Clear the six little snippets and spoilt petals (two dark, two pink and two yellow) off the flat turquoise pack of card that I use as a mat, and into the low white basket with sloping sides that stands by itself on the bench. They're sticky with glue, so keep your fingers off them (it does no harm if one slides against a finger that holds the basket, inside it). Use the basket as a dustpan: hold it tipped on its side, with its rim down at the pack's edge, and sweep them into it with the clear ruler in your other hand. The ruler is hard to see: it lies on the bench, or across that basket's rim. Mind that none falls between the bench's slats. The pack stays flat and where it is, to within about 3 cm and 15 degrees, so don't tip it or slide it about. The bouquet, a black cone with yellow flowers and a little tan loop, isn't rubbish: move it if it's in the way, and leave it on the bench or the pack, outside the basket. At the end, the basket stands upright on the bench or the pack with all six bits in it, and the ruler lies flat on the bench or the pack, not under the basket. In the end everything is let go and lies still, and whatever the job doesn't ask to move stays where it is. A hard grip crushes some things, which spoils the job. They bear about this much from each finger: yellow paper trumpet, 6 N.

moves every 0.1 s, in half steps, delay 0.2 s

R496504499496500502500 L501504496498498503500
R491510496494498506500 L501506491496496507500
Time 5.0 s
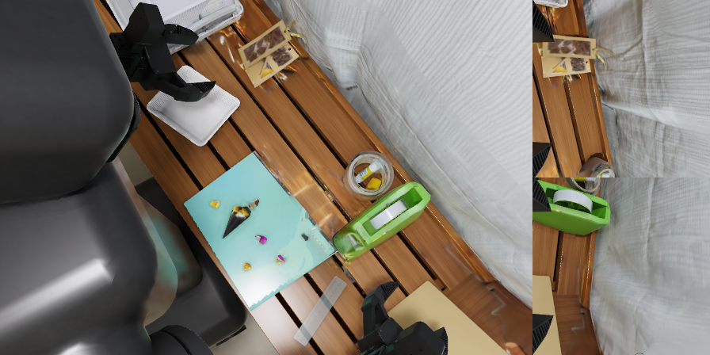C576 R563719251558559557570501428095e446672199 L473717360577557529536498407095e352652310

R475520491486496510492e516482453 L506512476490492512495e504514524
R459532485479494517492e519476441 L510518463485490516495e513526528
R435546479473492523485 L518524440481490521490
R423552476472492525488 L521528430479486525492
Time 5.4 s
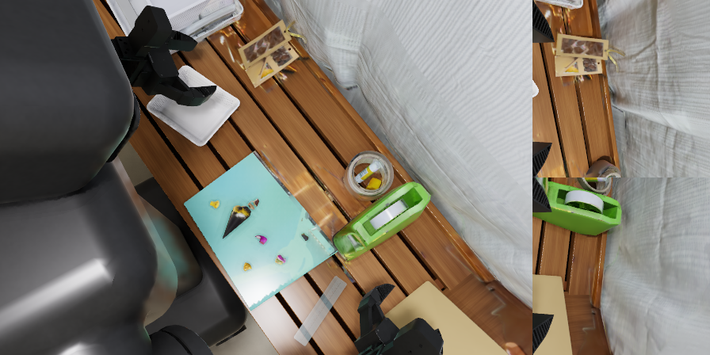C576 R560723250553566553570500429092e447670195 L472720357571565529541496409093e354654311

R413560469472492525484 L527528418476484525490e574560467
R409562467470492524489e509474461 L529530416476484525493e583556464
R405570467469492525485e513480465 L528536413477486524490
R407570470471490526489 L526540409477486524493
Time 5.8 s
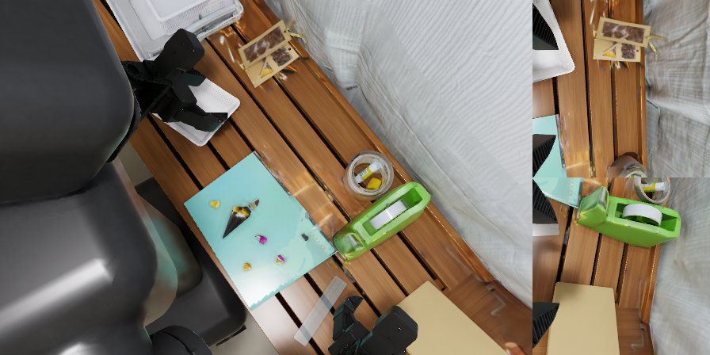C576 R544734243538584540574499433075e449666187 L474728343553581525552492415082e365664307

R413574472471490526485 L521546409478486526490
R420580472469492525489 L522550412477486528493e563544539
R436582477470492524485 L521552413477486528490e564538537
R447582482472492525490 L519554417479486529493
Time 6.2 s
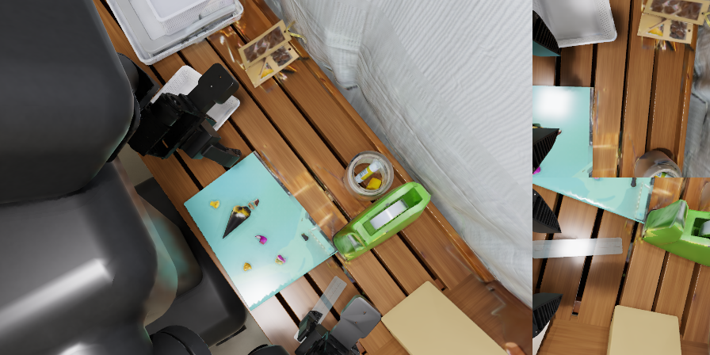C576 R526749237519596522578498437059e454665183 L478736325534593516564490424072e379672307

R472568489477494521489 L516556417479486529490
R487556494480494516493 L516556420477486528493e566526534
R499534497487496508495 L511560436477486528490e565522540
R500516500495498504500 L505562448480486527493
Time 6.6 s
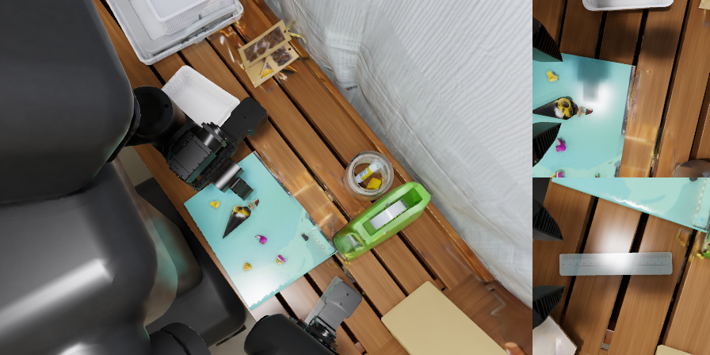C576 R517764233503600504581500441046e463669187 L481747307513599502574492433062e392679312

R501506498 L502556463484488525491
L501548469483488522494e553510532
L500534488489492517495e538506534
L497524501495496511500
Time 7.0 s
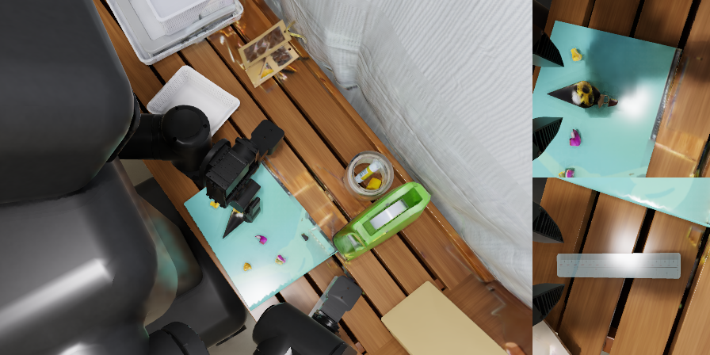C576 R516767233500600501581500442043e467671190 L481759296493599485583497444051e404682318

L500510500
Le503500509
Le502500511
hold
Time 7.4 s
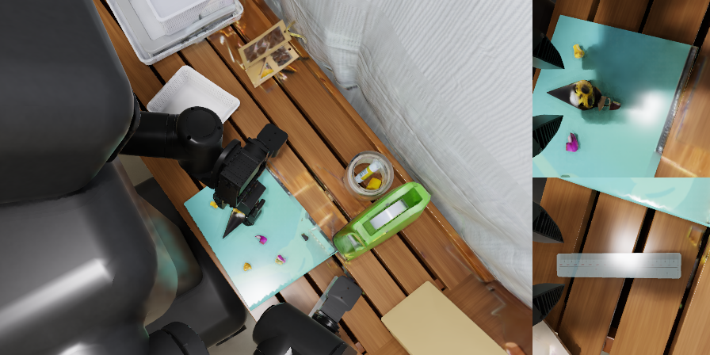C576 R517767233500600501581500442043e467671190 L481762296488598483583500445049e408683321

hold
hold
R501506498 L499508497
R499514497 L499516494500502500500
R499524494 L497528491e510502528
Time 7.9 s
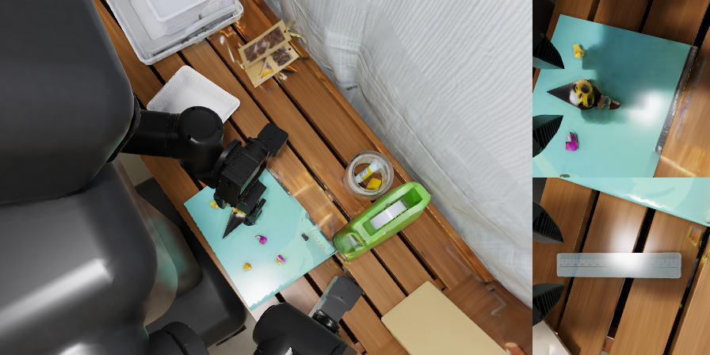C576 R517767233500600501581500442043e467671190 L481763296488598483584500445049e408683323

R498530496 L498536489e516502534
R498528496 L495536497502504501500
R498526499 L496532495
R501522498 L496528495
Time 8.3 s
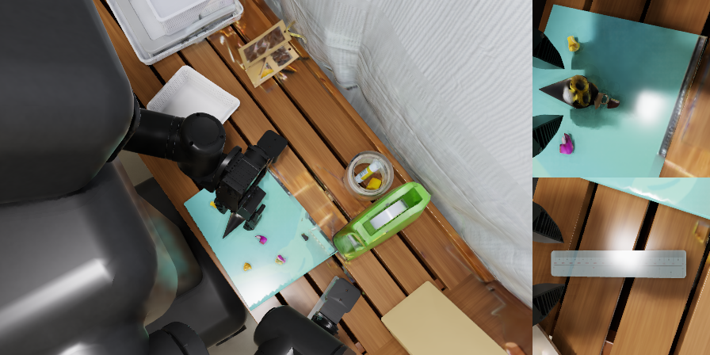C576 R517772232500600501582500442043e467671190 L481768294488598483583500444049e410683326

R501518498 L496524495e513500528
R501514498 L498518496e513500535
R500512500 L497514505
R500508500 L498508499
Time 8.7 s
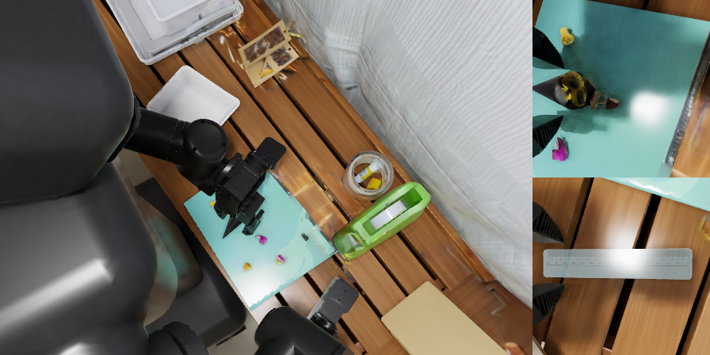C576 R517776232500600501581501442043e467672192 L480774293488598482583500444049e412683329

R500506500 L498506499
R502504501498502499460 L500504500501500498475e507498522
R502502501498502499460 L500502500501500498475e507498522
R496500502500500500466 L499500504503502499481
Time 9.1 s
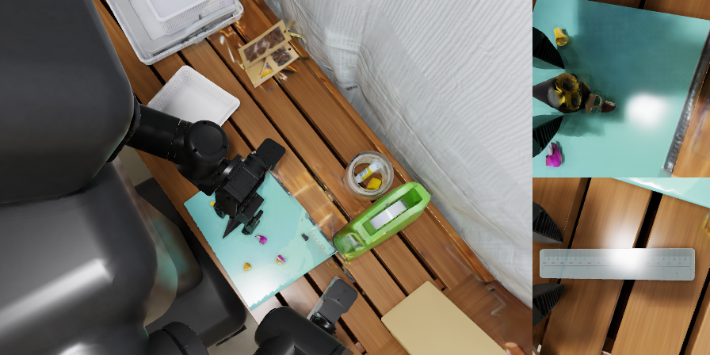C576 R517777232500600500581500442038e467672192 L480775293488598482583500444046e413683331

R496502499499500502470 L502498501500500500492
R496502499500500500470 L500500500500500500492
R496502499500500500470 L500500500500500500492
R496502499
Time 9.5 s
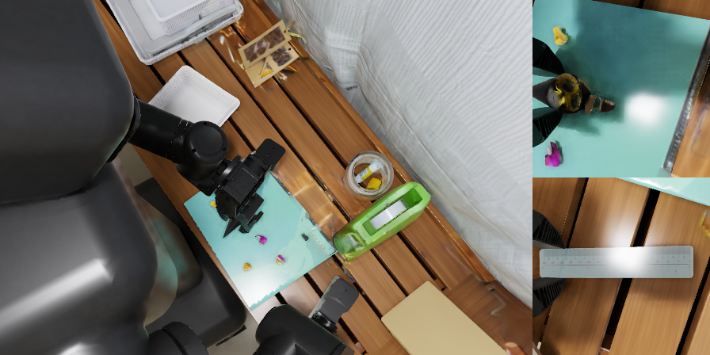C576 R517777232500600500581500442030e467673193 L480775293488598483583500444033e414683333

R496502499
R496502499
R496502499
R496502499
R496502499
R496502499
R496502499
R496502499
R496502499
R496502499
R496502499
R496502499
R494496501 L501488503
R493488503 L501476503
R493480507500502500490 L503470507
R495476508500504500490 L502472511e501496532
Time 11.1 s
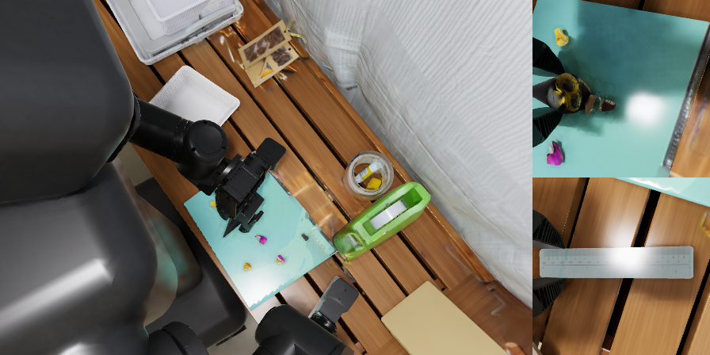C576 R517777232500600500581500442030e467673193 L480774293488598483582500443033e414682334

R493480514500506500490 L511480534500488500490e503494543
R490486520500506500490 L520486554503482499490
R483492534500510500490 L528490571500472500490
R479494543501514498490 L535490582500464500490
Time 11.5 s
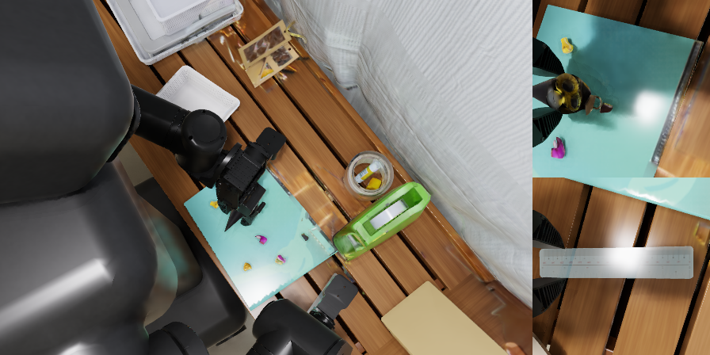C576 R515773234500600500580500440030e465673194 L481769297489598482585500448033e413682339

R475494553503514499490 L537494593500458500490
R473494549500516500490 L535496590500458500490e503492535
R474496550500516500490 L532498590500460500490e505490539
R476496549500514500490 L535498592503464499490
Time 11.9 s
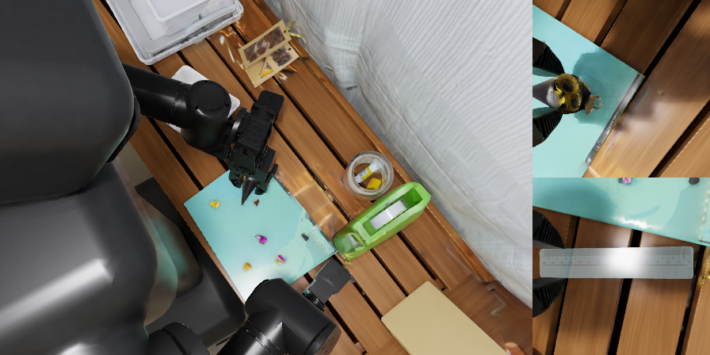C576 R510772243499600500574500433030e460676202 L488767313494598479596500471033e412681344

R473500545499514502490 L536502588501466498490
R461506549499514504490 L533504588500468500490
R472510539501512503490 L532510590502470501490
R484510525499510502490 L535514592502470501490e532488528
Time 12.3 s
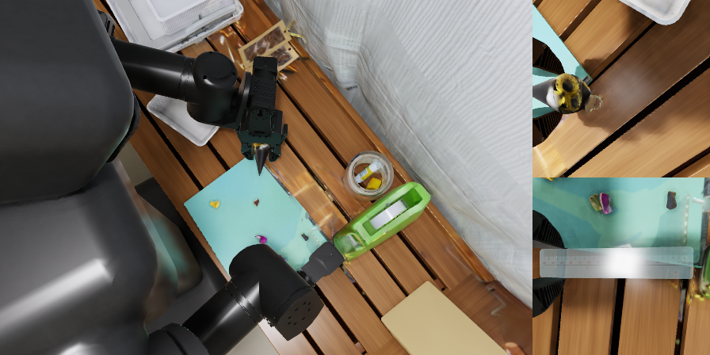C576 R505772252500600500567500426030e451679216 L495767330499598479600500496033e414680349

R496508509496506502490 L535518585500472500490e536486528
R502506501 L532520586503474499490
R501506498 L523520567502478501490
R499508497 L519518551500482500490
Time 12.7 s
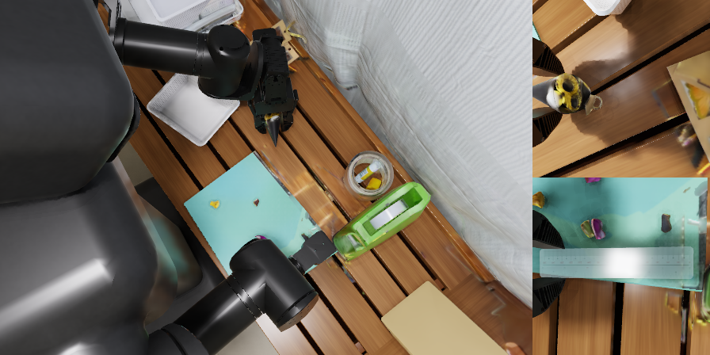C576 R502774257499600500564501423030e450679219 L502771350504598480598500518033e421677354

R502506497 L513516528498490499490
R502504497 L505514510
L502512501
L501512498e511494509
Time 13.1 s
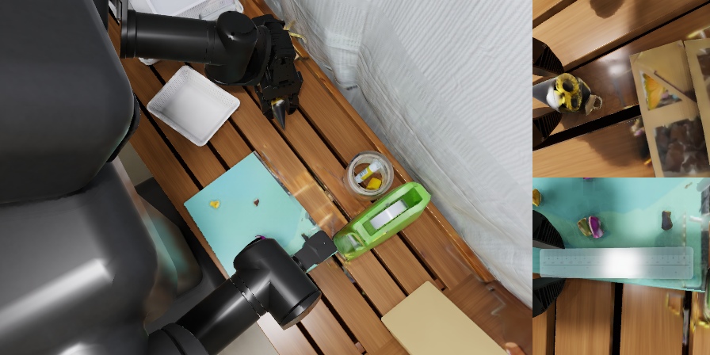C576 R502775257498600499563500423030e451679220 L504774357506598480597500526033e425676355

L501508498500500500507e510494511
L498504503
L499502502502500501514
L500502500500500500512
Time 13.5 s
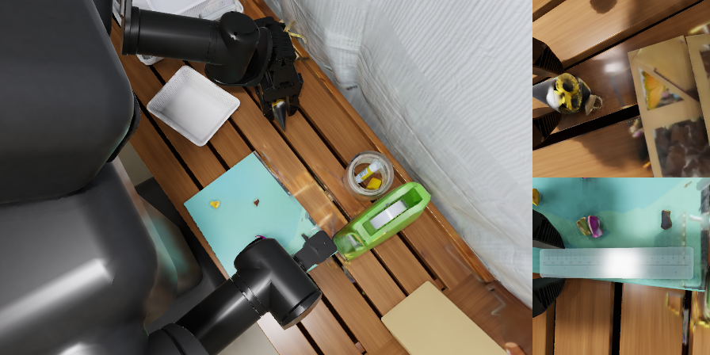C576 R502776257498600499563500423030e452680220 L505776356506598480597500526033e426675356

L500500500500500500519
L501500498500500500512
L501474498500500500508
L500448500
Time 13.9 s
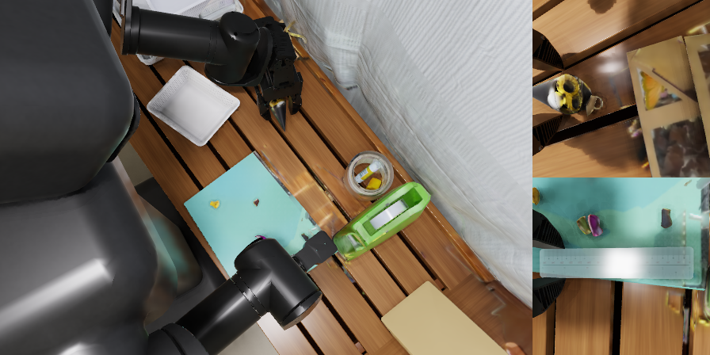C576 R502776257498600499563500422030e452680220 L505776357506598480597500526048e426675357

L492428505499504497500
L484422506499510497500
L462440514497518493500e437482549
L445458519498526489500e424474558
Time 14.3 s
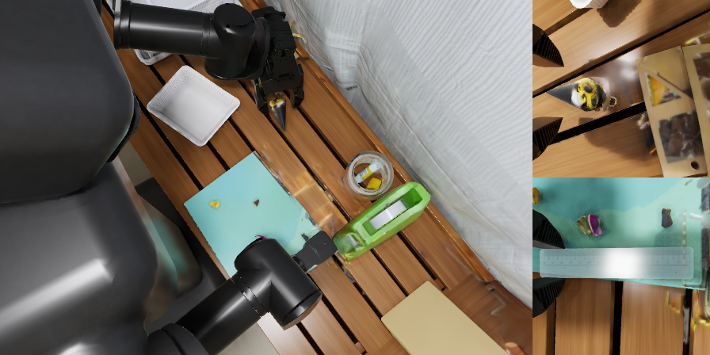C576 R502776257498600499563500422030e452680220 L504765357505598480597500524053e420675360

L410474532499532490495
L398476529498534489495
L387482541498534489494
L385484537498534489500
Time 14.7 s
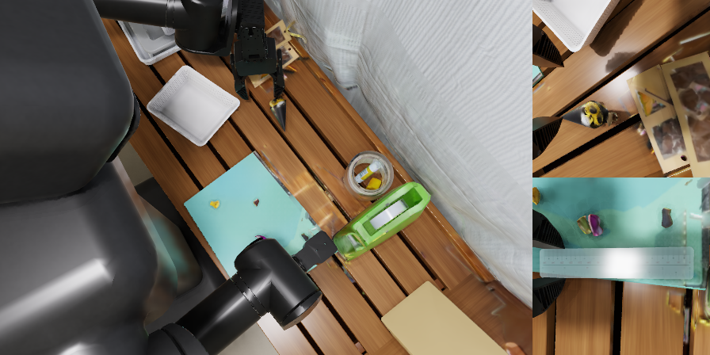C576 R502776257498600499563500422030e452680220 L491756361509597477600492505052e405669370

L384490539499532490495
L382496538499532490500
L383502536498534489495
L383506536498534492500
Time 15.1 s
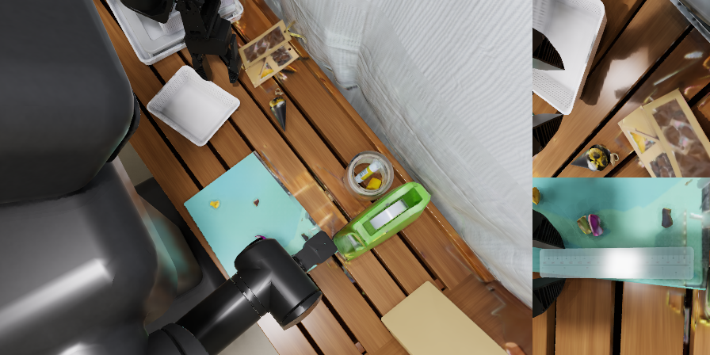C576 R502776257498600499563500422030e452680220 L469753369512596473597483481046e388655381

L395514532498534492495
L409518526498536489500
L435522515498534492495
L455522507499528494500
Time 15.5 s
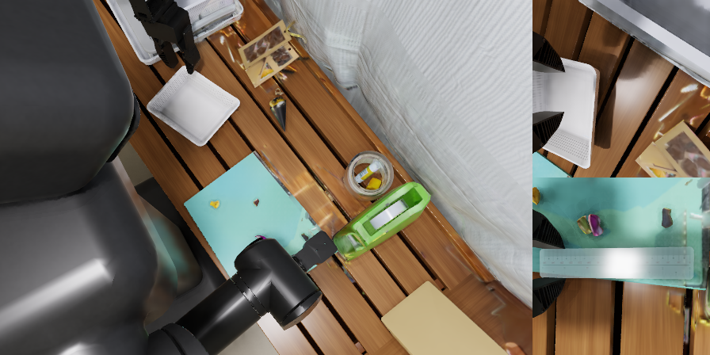C576 R502776257498600499563500422030e452680220 L449754375513594468586473457041e380643387

L485516497497518493500
L494510498498512496500
L499506497499506497500
hold
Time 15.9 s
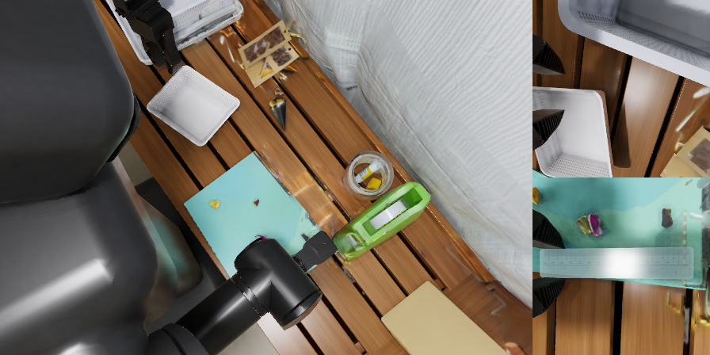C576 R502776257498600499563500422030e452680220 L441758376512593465576469443037e381642388

hold
hold
hold
R500500500500496500490 L497504498
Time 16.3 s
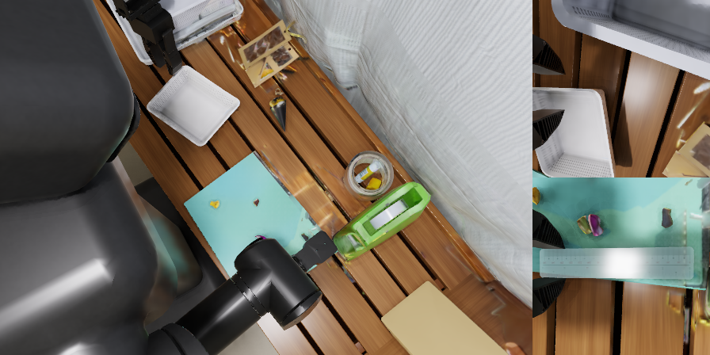C576 R502776257498600499563500422030e452680219 L442759376512593465575468442037e381642388

R500500500500492500490 L498508496
R501500503500486500490 L499516494
R498500506499482502490 L500524493
R499500504500476500490 L502526494500500500493
R497500505500472500490 L503524492500500500493
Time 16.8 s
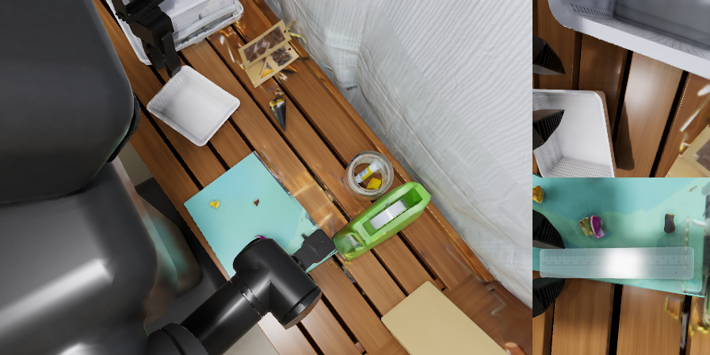C576 R502776257498600499568500427030e454680217 L441761376512593465575468442037e381644387

R499500504500468500490 L503522492500500500491
R499498509500464500490 L503520492500500500495
R502498508500462500490 L504520493500498500492
R500498507501462498490 L507520493500498500494
